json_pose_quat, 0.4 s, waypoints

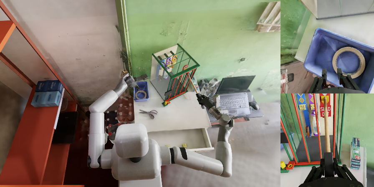R 457 -514 201, 90 42 -14, 43 -90 0, 18. L 631 -28 113, 37 -30 -88, -86 -46 -21, 25. Camera -133 -25 1241, 52 -1 -85, -5 -100 -1
{"right": {"position": [0.457, -0.514, 0.201], "rotation": [0.142, -0.735, -0.167, -0.641], "gripper": 0.018}, "left": {"position": [0.631, -0.028, 0.113], "rotation": [0.027, 0.819, -0.519, 0.243], "gripper": 0.025}}

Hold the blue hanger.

{"right": {"position": [0.490, -0.498, 0.202], "rotation": [0.143, -0.735, -0.167, -0.642], "gripper": 0.000}, "left": {"gripper": 0.026}}
